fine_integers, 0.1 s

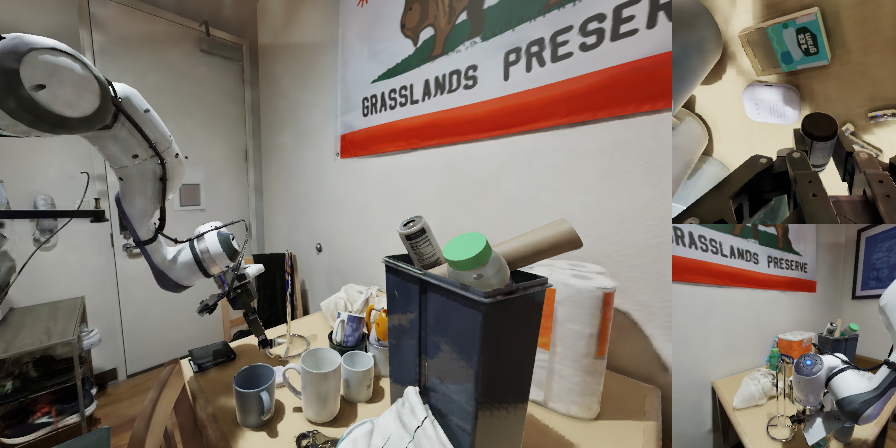R 531 192 80, 28 -34 -90, 31 92 -26, 25. Camera 248 -463 481, 63 77 -12, 78 -63 0
53056,19222,8034,3820,27487,-4424,2545

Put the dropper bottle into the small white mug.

52681,13517,14866,-135,29161,-6474,38
